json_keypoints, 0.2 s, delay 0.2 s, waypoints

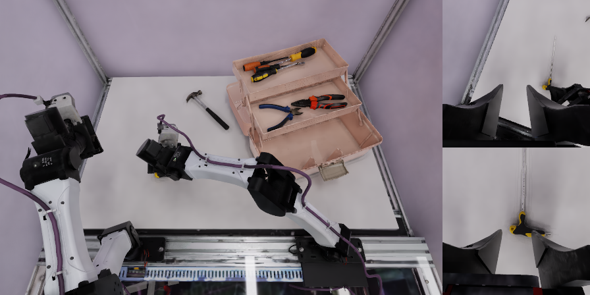R 272 239 76, 62 37 -69, 19 -93 -33, 52. L 238 395 267, 74 27 -62, 34 -94 0, 41. Camera -126 11 858, 51 2 -86, 1 -100 -2
{"right": {"points": [197.9, 194.1, 158.8, 264.9, 272.3, 87.4, 278.9, 205.5, 63.9]}, "left": {"points": [148.9, 363.0, 341.5, 248.0, 366.5, 267.4, 227.3, 423.8, 267.5]}}

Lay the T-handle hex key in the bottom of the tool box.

{"right": {"points": [200.5, 191.9, 169.4, 268.2, 270.0, 98.7, 281.4, 203.8, 74.6]}, "left": {"points": [148.7, 362.1, 340.8, 247.5, 366.7, 266.4, 226.8, 423.2, 266.7]}}
